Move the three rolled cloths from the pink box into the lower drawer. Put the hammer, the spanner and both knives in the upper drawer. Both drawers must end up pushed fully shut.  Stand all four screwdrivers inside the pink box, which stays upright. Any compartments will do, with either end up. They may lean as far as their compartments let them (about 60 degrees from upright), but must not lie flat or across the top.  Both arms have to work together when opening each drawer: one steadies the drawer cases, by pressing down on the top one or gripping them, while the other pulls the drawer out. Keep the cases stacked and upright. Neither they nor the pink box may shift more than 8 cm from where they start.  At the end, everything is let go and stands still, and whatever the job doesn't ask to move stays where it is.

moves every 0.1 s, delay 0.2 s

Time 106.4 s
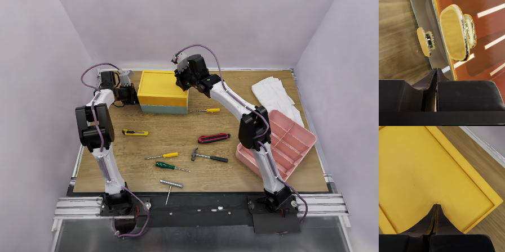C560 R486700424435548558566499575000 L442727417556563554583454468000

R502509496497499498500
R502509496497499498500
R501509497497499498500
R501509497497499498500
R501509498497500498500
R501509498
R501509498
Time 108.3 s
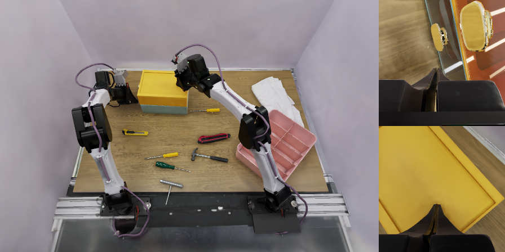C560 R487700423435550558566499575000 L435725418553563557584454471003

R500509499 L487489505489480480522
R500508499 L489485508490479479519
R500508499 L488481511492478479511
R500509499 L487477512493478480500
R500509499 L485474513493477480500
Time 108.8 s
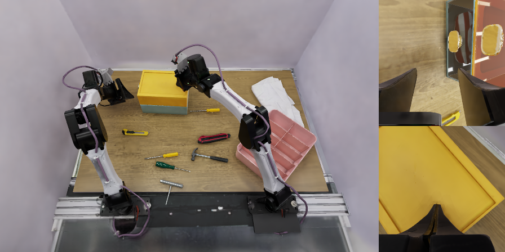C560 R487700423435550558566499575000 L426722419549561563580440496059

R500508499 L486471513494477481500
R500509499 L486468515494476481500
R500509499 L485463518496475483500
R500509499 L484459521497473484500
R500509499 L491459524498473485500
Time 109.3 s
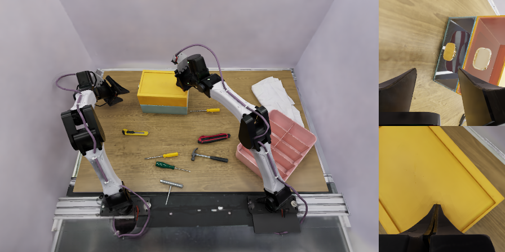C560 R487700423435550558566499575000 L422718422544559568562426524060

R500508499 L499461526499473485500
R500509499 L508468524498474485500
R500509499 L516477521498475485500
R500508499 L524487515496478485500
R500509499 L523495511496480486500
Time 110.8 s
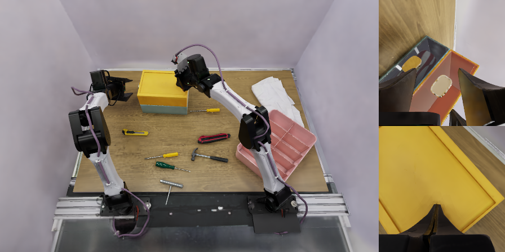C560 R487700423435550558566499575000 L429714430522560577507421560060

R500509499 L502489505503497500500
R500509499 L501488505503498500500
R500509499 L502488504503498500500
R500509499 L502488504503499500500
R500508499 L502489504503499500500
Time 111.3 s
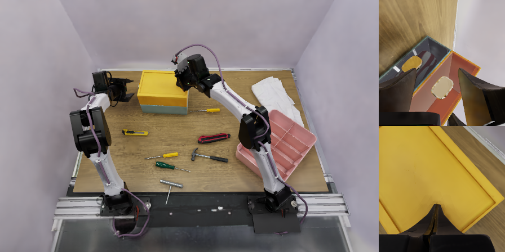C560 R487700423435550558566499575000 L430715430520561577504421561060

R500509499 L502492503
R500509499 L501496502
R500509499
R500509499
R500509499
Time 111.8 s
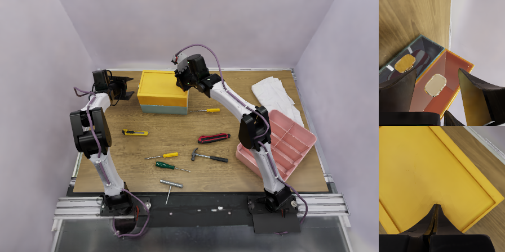C560 R487700423435550558566499575000 L431712431519559579503420559060

R500508499
R500509499 L504501501
R500510499 L508501501
R500510499 L513502501
R500510499 L515503500
R500510499 L516504499
R500510500 L514505497
R500510499 L514505497
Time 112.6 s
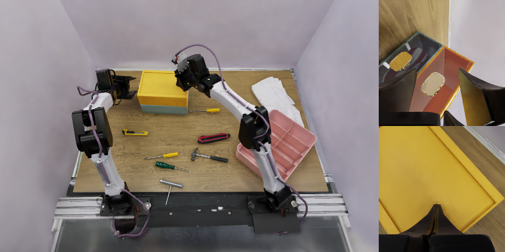C560 R487700423435550558566499575000 L435712431520558579504419559060

R500510499 L514504497
R500510500 L514503497
R500510499 L514503496
R500510499 L508503497
R500510499 L506503497
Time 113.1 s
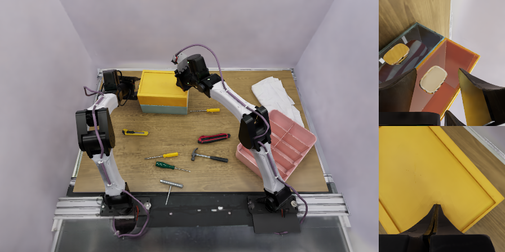C560 R487700423435550558566499575000 L441712431519558579504419559060

R500510499 L506503497
R500510499 L506503497
R500510499 L506503497499501499460
R500510499 L506503497499501499460
R500510499 L506503497499502499460
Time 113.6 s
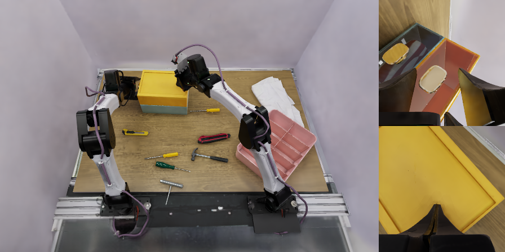C560 R487700423435550558566499575000 L441713431517559579504419559055

R500510500 L506498499500502499464
R500509500 L505498499500502499464
R500509500 L505499499500502499464
R500509500 L501499499
R500509500 L497499498500504499490
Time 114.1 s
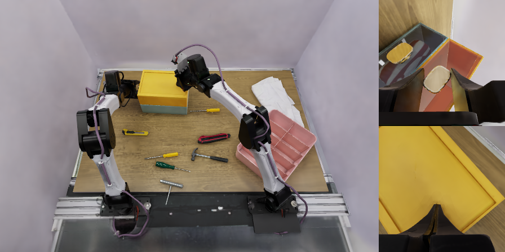C560 R487700423435550558566499575000 L441714430517559579503420560037

R500510500 L487499498500504499490
R500509500 L479500499500504499490
R500509500 L467500499500504499490
R500510500 L459500500500504500490
R500510500 L453500502500504500490
R500510501 L454500504500504500490
R500510501 L459501505500504499490
R500510501 L463501505500503499490
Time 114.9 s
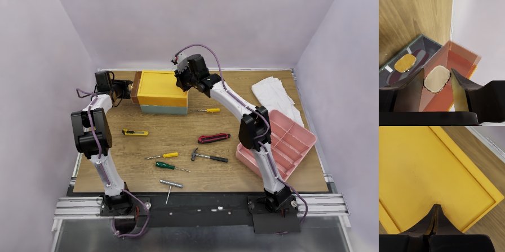C560 R487700422435550557566500575000 L430713430517559579503420560037

R500510501 L470502505
R500510501 L475502505
R500510501 L482502504
R500510501 L486502504
R500510501 L490502503500502499524
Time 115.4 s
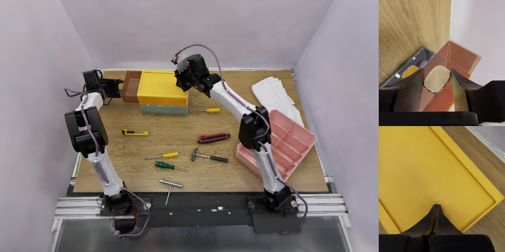C560 R487700422435550557566500575000 L420712431517559579504420560037

R500510501 L490502503500502499524
R500510501 L490503503500502499523
R500509502 L487505503
R500509502 L488511501
R500509502 L489510501
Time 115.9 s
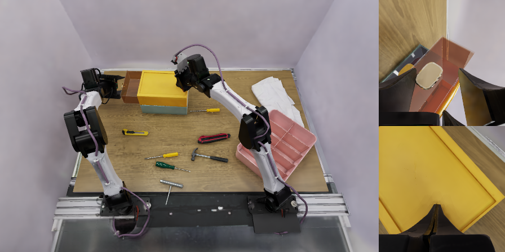C560 R487700422435550557566500575000 L421710432521558579504419558060

R500509502 L492509500
R500509502 L491509495497500502500
R500509502 L489508490496501503500
R500509502 L484499488496504507500
R500509502 L482491487496506511500
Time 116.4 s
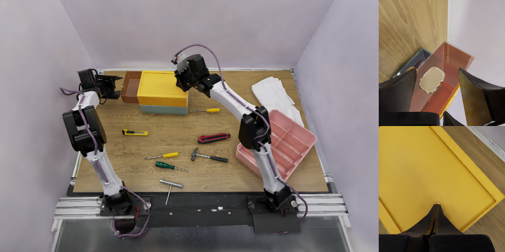C560 R487700422435550557566500575000 L417712432521558579505419558060

R500509502 L491480489497510517460
R500509502 L501476489498513520460
R500509502 L510476487497514523460
R500509502 L515475486497515524478
R500509502 L519469487497515526482
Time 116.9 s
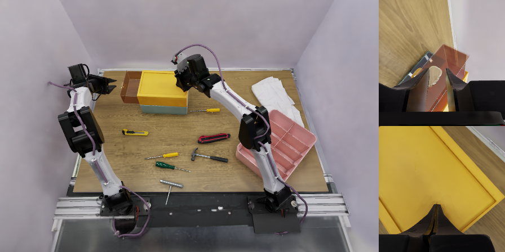C560 R487700422435550557566500575000 L411706430518561577522421558020

R500509502 L521463488499515527495
R500509502 L520458491501514528500
R500509502 L519457491502513528500
R500509502 L522466493503513528500
R500509502 L526476494503513528500
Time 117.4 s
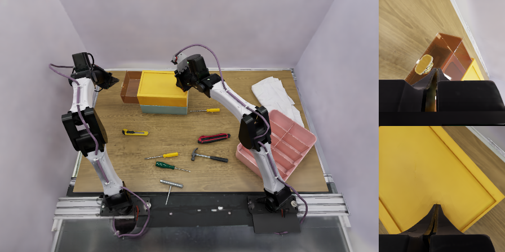C560 R487700422435550557566500575000 L417698430515566573553432551000

R500509502 L527490494503513528500
R500509502 L527499496503513528500
R500509502 L521507496503512525500
R500509502 L515514496503510522500
R500509502 L506517496503506516500
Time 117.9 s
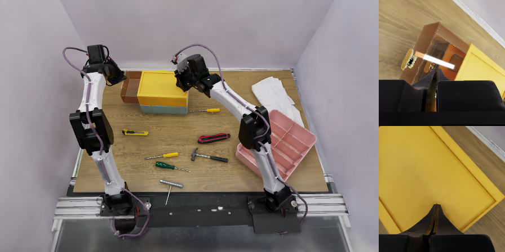C560 R487700422435550557566500575000 L428696430510568572579450536000

R500509502 L501518496504502511500
R500509502 L499511496504500507500
R500509502 L500505497504500504500
R500509502 L496492499506500503500
R500509502 L491487501506500503500
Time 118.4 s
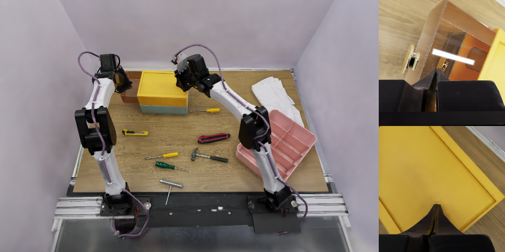C560 R487700422435550557566500575000 L431710428507572569588463530000

R500509502 L486487499505500502500
R500509502 L483487498504500502500
R500509502 L474487499504500501500
R500509502 L467487499503500501500
R500509502 L461487501503499501500
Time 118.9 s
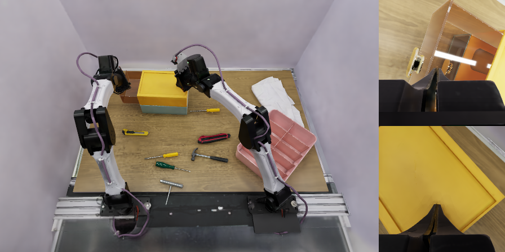C560 R487700422435550557566500575000 L428710428508571570589463528000

R500509502 L458490502
R500509502 L460499500
R500509502 L463507498
R500508502 L467510497496500501500
R500509502 L471509497496500501500
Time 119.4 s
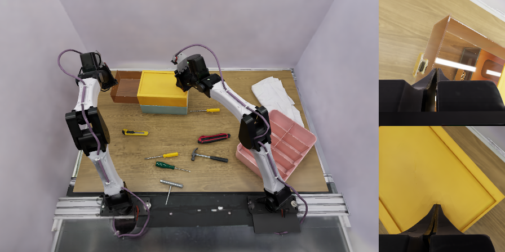C560 R487700422435550557566500575000 L413705430506567574589462526000

R500509502 L477508496497499500500
R500509502 L483507496497499500500
R500509502 L491507496
R500509502 L496506497
R500503502500500500500 L501502494497500500500
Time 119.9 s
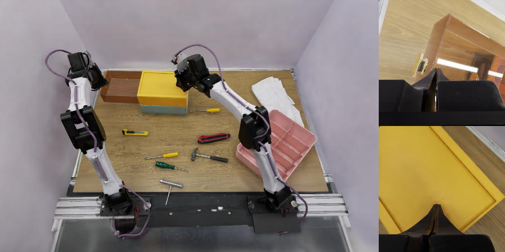C560 R487700422435550557566500575000 L402705431506567574589462527000

R501498501501500501500 L504498491496499499500
R501489501502500502500 L506489489497499499500
R502480500504500503500 L508480488
R502472499505500504500 L509472488
R503464498506500504500 L510464487
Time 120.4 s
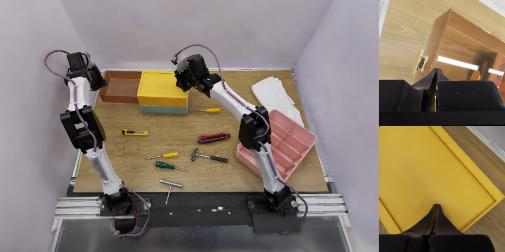C560 R487700422435550557566500575000 L402706430506569572588463528000

R502459499507500505500 L509461488
R502455500508500506500 L509459488503499501500
R501455502509500506500 L508465490503499502500
R500455503509500507500 L508471492503499501500
R499455505510500507500 L507477494
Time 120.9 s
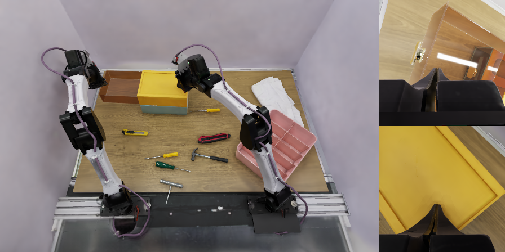C560 R488700420436553556566501575000 L402701427507570571588463529000

R498456506510500507500 L507480495
R498456506510500507500 L507480495
R498455506510500508500 L506480495
R498456506510500508500 L506481496
R497457508511500508500 L504486497
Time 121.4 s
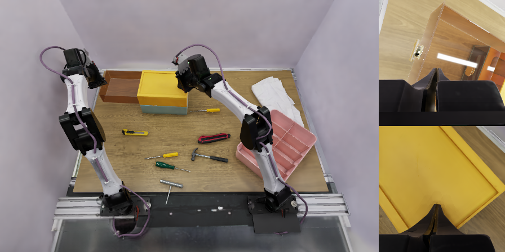C560 R489700419436554555566501575000 L403699426507570571588463528000

R495458510511500508500 L502495498
R495460511511500508500 L500505499
R494466511511500507500 L499509499497498499500
R494472511510500506500 L499509500
R495478511508500505500 L499508500
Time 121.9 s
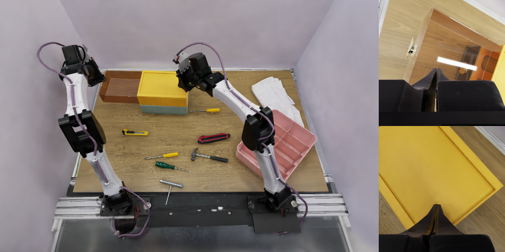C560 R489696418436553556566501575000 L405692426505567574589463527000

R496485509506500504500 L500507501
R497491506504500502500 L500506501
R498497503 L500506502
R499502501 L500506502
R501504501 L500506502
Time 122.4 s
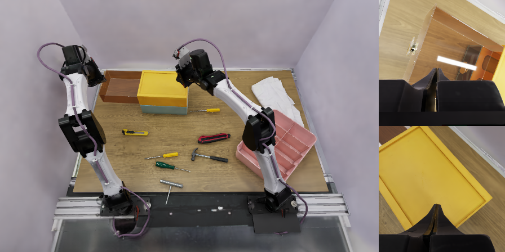C560 R487689421433545559566499575000 L404693425505568573588463529000

R501505500 L500506502
R501506500 L500505501
R500506500 L500503501
R501506500
R501506500
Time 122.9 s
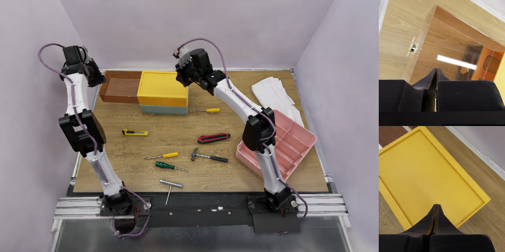C560 R487688421433544560566499575000 L404694425505569572588463529000

R501506500
R500506500
R502499499498498498500 L506496496500504501500
R503493498498496497500 L512494491499507502500
R515492496497493495540 L522487486499511503540
R526502492494490493540 L530480481499515504540
R540522489491487489536 L536473477501518505540
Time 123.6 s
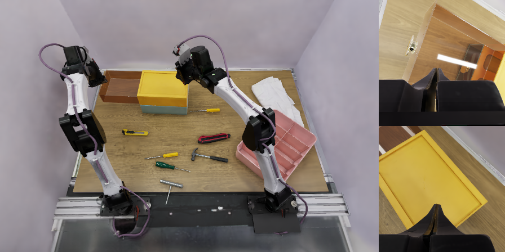C560 R487683421431542560564497576003 L405695425506570571589464528003

R548527487490486488506 L540465474503519506520
R547526484492484489500 L542464471505520506517
R544525478493482490500 L543469469504520506509
R539524475494481491500 L543481468502520505500
R537524475494480492500 L543491469501520505500
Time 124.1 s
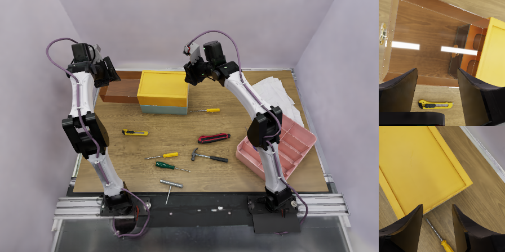C560 R502688421430553548555496584042 L418690420515571569594469512057

R536525476495481493500 L542498468500519505500
R536529476494481493500 L542500468501519505500
R536532476493482493500 L541498470502519505500
R535531476494482493500 L540497472504519505500
R535534477493482494500 L540498474505519505500
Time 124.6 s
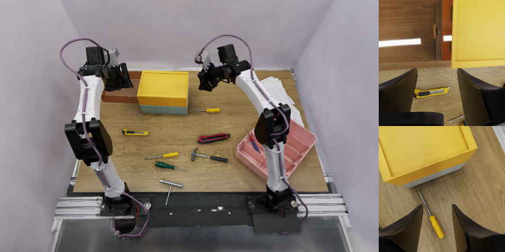C560 R516697417429562533538495592042 L434691410525574563596473493057

R535540476492482493500 L539500475505520505500
R534544476491483493500 L539501477505520505500
R533549477490483493500 L539501479506519504500
R531556477489484494500 L538503479506519504500
R530558477488484494500 L538504479506519504500
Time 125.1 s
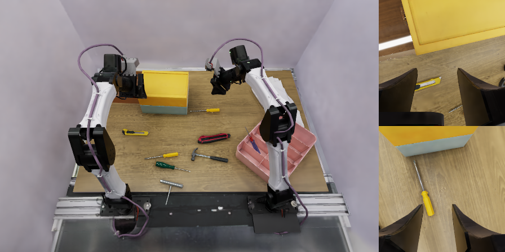C560 R530703415430567522522491597042 L450695400534577555594478472057

R525554478488486495500 L538503480506519504500
R519550478488487496500 L538503481506518504500
R508542479489490498500 L538504482506518504500
R500534481490492499500 L538505483506518504500
R498523483491495500500 L537505485506517504500
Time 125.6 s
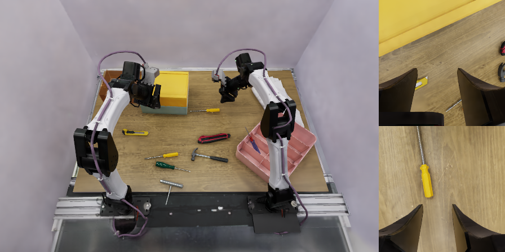C560 R540718412434574509507494600042 L466701392542578546586482452057

R498519484491497501500 L536505486506517504500
R499517484490498501500 L536506487506517504500
R499517484490499501500 L536509487505517505500
R498517484490499501500 L536513486504517505500
R498516484490499501500 L537517486503517506500
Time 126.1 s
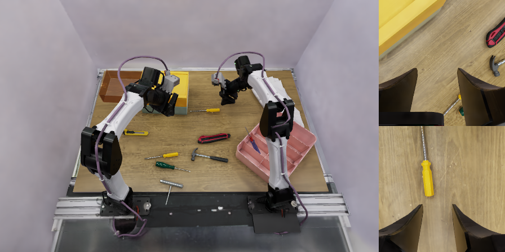C560 R541721412434575507503493600042 L482703386548579539574487434057

R498515485491499501500 L536520486502517506500
R499511488493499501500 L536519487502517506500
R500506492495500501500 L537516488503517505500
R500501495 L538512490504517504500
R499500498 L539508491505517503500
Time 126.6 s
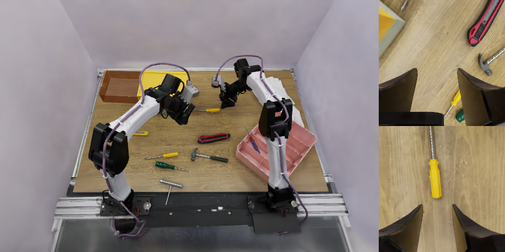C560 R540725409434575501502500600042 L498710378550582528559491420057

L539508492505517503500
L539509492505517503500
L539511491504517503500
L526507495503512502500
L523506495503511502500
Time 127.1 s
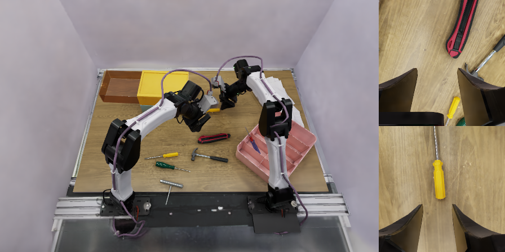C560 R540725408433575499502502600042 L513715373551584518541495409057

L519506496503510502500
L520506496503510502500
L515506496502508502500
L511506496501507502500
L508505498501506502500
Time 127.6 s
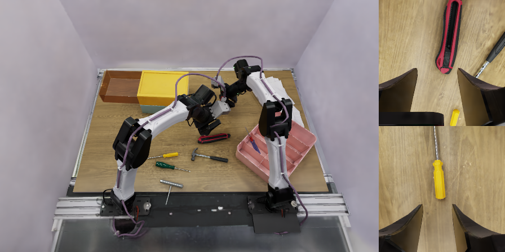C560 R540725408433575499502502600042 L524719370552585513529497404057

L508504499501506502500
L508505497501506502500
L506505496500506502500
L504506497500505502500
L504506499500505502500
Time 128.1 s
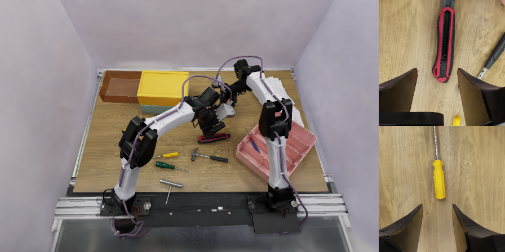C560 R540725408433575499502502600042 L528721369552585511524498403057

L504507499500505501500
L503505499500504501500
L501503498500503501500
hold
L500498499
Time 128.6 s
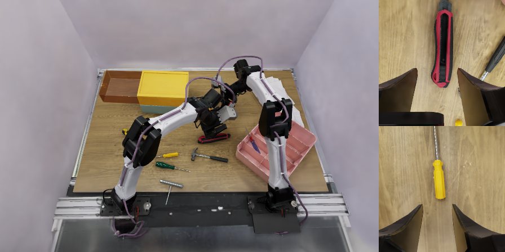C560 R540725408433575499502502600042 L530724369550586509521498402057

hold
hold
hold
hold
hold
hold
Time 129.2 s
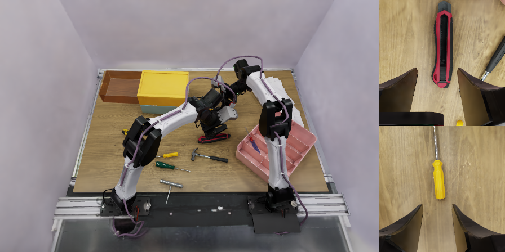C560 R540725408433575499502502600042 L530723369551586509519499402057

hold
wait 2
L506505500501500499500
L512510500501499498500
L518520498
L523529497
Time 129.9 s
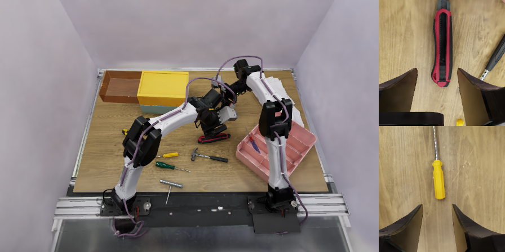C560 R540725408433575500502502600042 L530724369550586509519499402057

R496506501501498500500 L522532499
R492511501501496500500 L519531502
R484520502501494500500 L513527505501497500500
R476528502501492500500 L509523507501496499500
R473527502502492500500 L506519506501496499500
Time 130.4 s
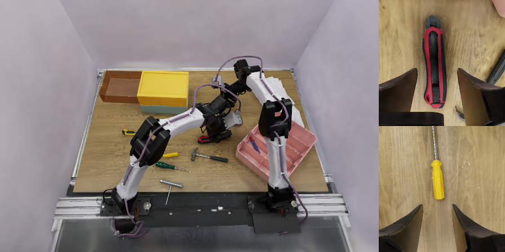C560 R540727408433575499502502600042 L537733367551586507516498401057

R474522501503493500500 L504517505501496499500
R482515502504496501500 L502513503501497500500
R488513504505497501500 L500511502501497500500
R494516502503498500500 L499510501500497501460
R497517499 L499510500500497501460
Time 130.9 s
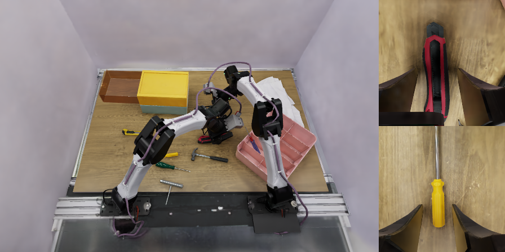C560 R532736408434575495495503600042 L539738368551586507516499401057

R498515497 L497508499500497502460
R499515495 L495506498499497502468
R499515493498499498460 L495500497499497503468
R499516492497499498460 L494493497499497503468
R501514492497499497470 L497479500500496501490
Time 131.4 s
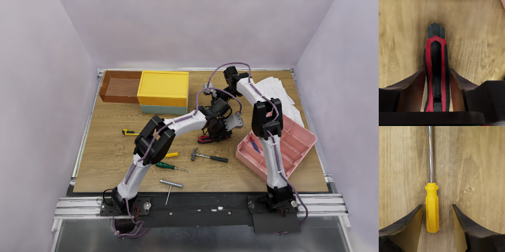C560 R531737410432573497495500600036 L539738368551586507516499401033

R502511490496499497483 L500465505503495498490
R502511490496499497483 L503464507504496497490
R502504490496499496483 L496457509507494494490
R502497490496499496490 L486450510509492493490
R502482492498500496490 L475446513511490491490
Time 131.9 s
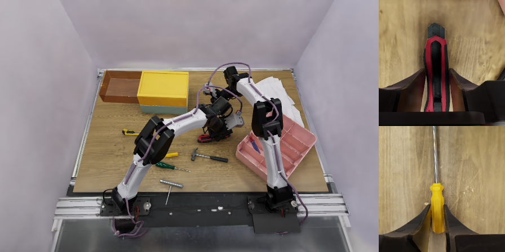C560 R531737410432573497495499600017 L538735368550586507517498401033

R501468496500501496490 L468445517512488490490
R504456497504504497490 L465450523513488489490
R509446496507506496490 L463457525512487490490
R508454493506505497490 L475470520510490492490
R516452491508506497490 L475471518510491492490
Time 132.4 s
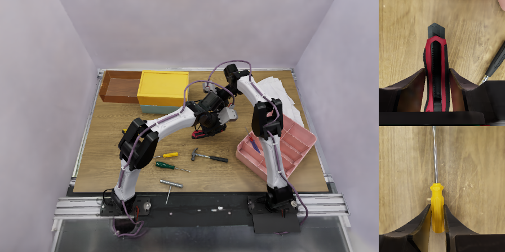C560 R532734409434575497497501600017 L529721369554582517523505403033

R524457488509508497490 L474470519511491492490
R534466481508510495490 L466468519512490492490
R538465482509511495490 L461462523513490491490
R541464487511512494490 L460460525514490491490
R542466487510512494490 L461462524514491492490
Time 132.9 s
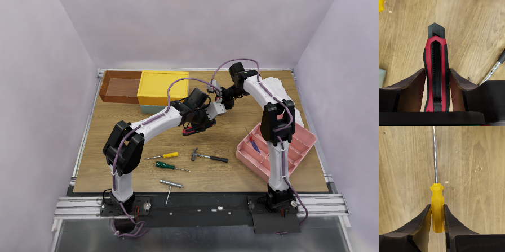C560 R538724401438579503504499600017 L518716373556578527532509406033

R542470484509512493490 L462466522513492493490
R541473482507512492490 L463469521513493494490
R542474481505512492490 L463470521512494495490
R542474480505512491490 L463470520512494495490
R543476478503512490490 L463469520511495495490
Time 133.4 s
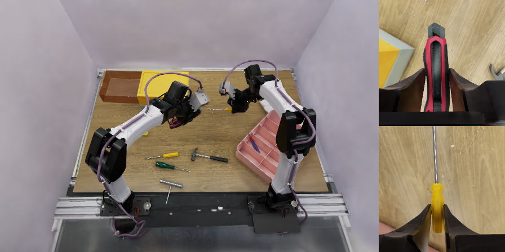C560 R553715393446582516518493598017 L503707381556572541543516411033

R544478473500513489490 L463470520511495496490
R544479472498513489490 L463471521510495496490
R545481469496513489490 L463473521509495497490
R546482466494513488490 L464472521508495498490
R546482464493514487490 L464470522508496498490
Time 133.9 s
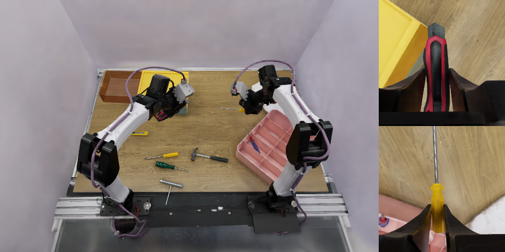C560 R567708387457587525530488595017 L488700389554568550551521417033

R545482463492514487490 L465466524509496498490
R545481463491514487490 L465467525508496498490
R545480464490513487490 L464473524506496499490
R545478465490513487490 L465478524504496500490
R544475468490513487490 L465485525502496500490
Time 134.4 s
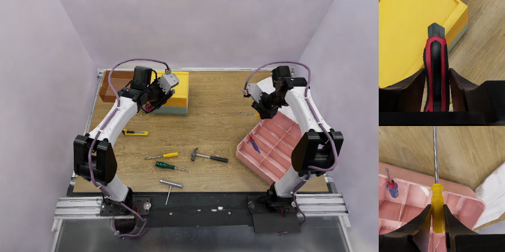C560 R582703377472593522544492590017 L474693397550564558558525422033

R543475468490513487490 L465491525500496500490
R543475470490512488490 L465492525499497500490
R542478471489512488490 L465490526499497500490
R543482469487512488490 L466489526499497500490
R543487467485512489490 L466490524498497500490
